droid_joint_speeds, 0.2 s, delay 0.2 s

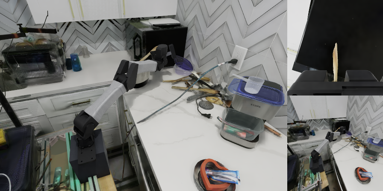R joints 32 159 144 19 -46 72, 494 492 193, 20 98 5, 35 -3 -94, 6. Camera 113 -496 563, 25 78 -57, 95 -32 -1

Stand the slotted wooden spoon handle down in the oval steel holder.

[0.06, -0.20, -0.07, 0.01, 0.01, -0.56, 1.00]
